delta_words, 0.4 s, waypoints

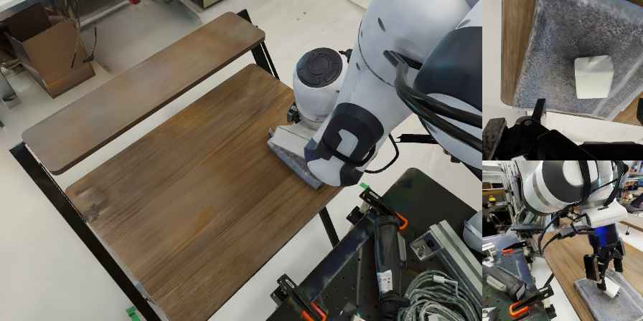R 185 732 576, 21 92 34, -86 0 51, 89. Camera 810, 0 82 57, 100 0 0

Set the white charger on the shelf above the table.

R left 7 down 22 near 2 ccw 2 close 1
